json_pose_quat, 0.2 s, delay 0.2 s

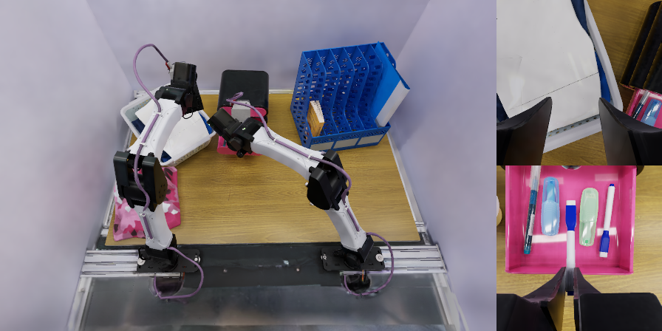R 386 64 155, 72 -4 -69, -3 -100 3, 9. L 488 251 216, 69 19 -70, 29 -96 2, 52. Camera -170 42 962, 49 0 -87, -1 -100 0
{"right": {"position": [0.386, 0.064, 0.155], "rotation": [0.019, 0.920, -0.010, 0.391], "gripper": 0.009}, "left": {"position": [0.488, 0.251, 0.216], "rotation": [0.046, -0.911, -0.138, -0.387], "gripper": 0.052}}

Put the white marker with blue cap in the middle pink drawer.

{"right": {"position": [0.394, 0.068, 0.171], "rotation": [0.014, 0.911, -0.032, 0.410], "gripper": 0.000}}
